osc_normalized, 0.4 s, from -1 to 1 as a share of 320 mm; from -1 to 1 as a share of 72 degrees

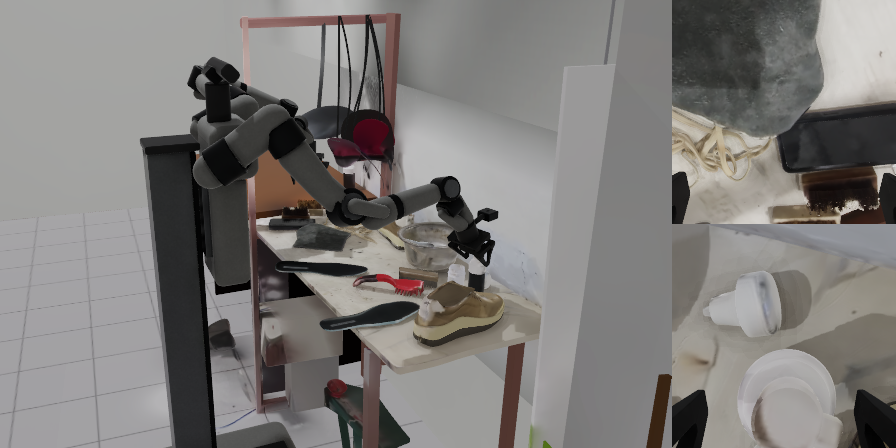R 632 -191 113, 46 15 -87, 30 -95 -1, 68. L 357 406 200, 0 0 -100, -87 49 0, 89. Camera -363 -1632 837, 35 87 -34, 93 -37 0

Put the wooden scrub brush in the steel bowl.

[0.017, -0.019, 0.219, -0.004, -0.003, -0.003, -0.38, 0.000, 0.000, 0.000, 0.000, 0.000, 0.000, -0.98]
